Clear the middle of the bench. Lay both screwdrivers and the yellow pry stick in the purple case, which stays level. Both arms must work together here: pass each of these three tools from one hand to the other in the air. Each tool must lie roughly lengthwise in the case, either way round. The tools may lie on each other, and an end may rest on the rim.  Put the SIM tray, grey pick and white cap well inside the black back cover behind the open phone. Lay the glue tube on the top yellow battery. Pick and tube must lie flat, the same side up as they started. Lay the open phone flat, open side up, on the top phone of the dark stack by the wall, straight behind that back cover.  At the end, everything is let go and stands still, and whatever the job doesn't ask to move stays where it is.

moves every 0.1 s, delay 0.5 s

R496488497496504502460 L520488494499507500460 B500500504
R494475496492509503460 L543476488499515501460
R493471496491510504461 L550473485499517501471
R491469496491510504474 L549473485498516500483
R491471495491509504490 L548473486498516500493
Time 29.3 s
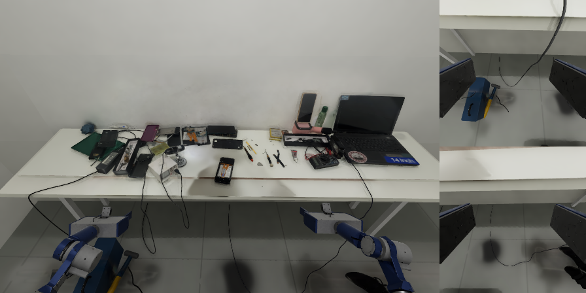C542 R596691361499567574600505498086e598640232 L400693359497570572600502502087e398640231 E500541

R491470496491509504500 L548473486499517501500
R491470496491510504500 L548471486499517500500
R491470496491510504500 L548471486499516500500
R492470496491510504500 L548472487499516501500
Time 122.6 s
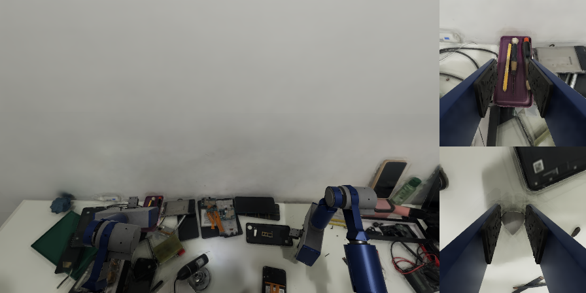C541 R567687326500600500548500588026e578635262 L431667356497577564600500505034e436635240 E500541

R495500507
R495499506
R494499506
R494500506
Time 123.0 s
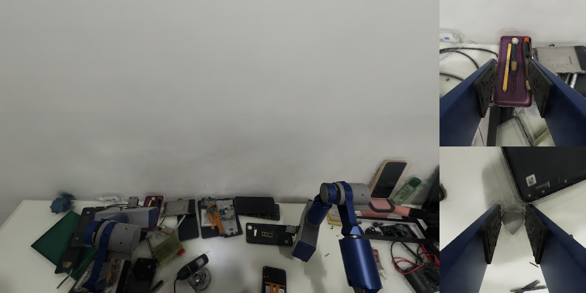C541 R565687329500600500548500588026e576634265 L431667356497577564600500505034e436635240 E500541

R495500507
R495500507
R495500506
R495500506
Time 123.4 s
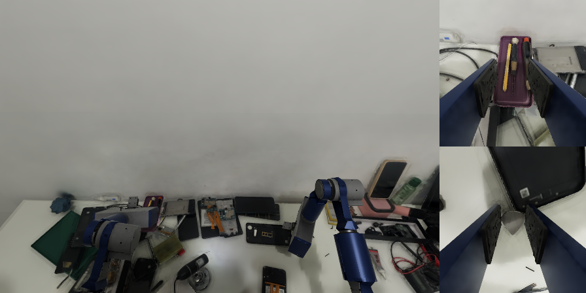C541 R563687332500600500548500588026e575633267 L431667356497577564600500505034e436635240 E500541

R495499507
R495499507
R494500506
R494500506
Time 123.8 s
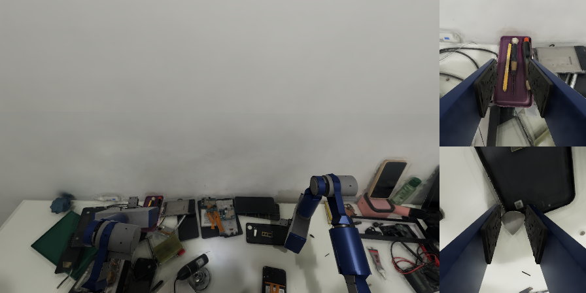C541 R560687335500600500548500588026e573631270 L431667356497577564600500505034e436635240 E500541

R495500507
R495500507
R495499506
R495499506
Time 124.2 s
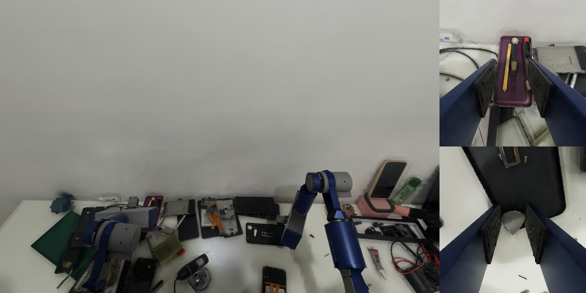C541 R558687338500600500548500588026e572630272 L431667356497577564600500505034e436635240 E500541

R495500507
R497504504
R499508501
R500507500
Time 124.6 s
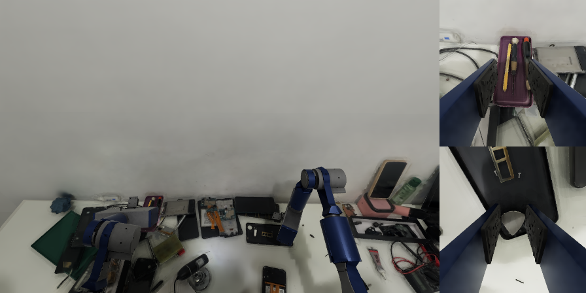C541 R556687340500600500548500588026e571628275 L431667356497577564600500505034e436635240 E500541

R500505500
R500503500500500499514
R500501500500500499506
hold
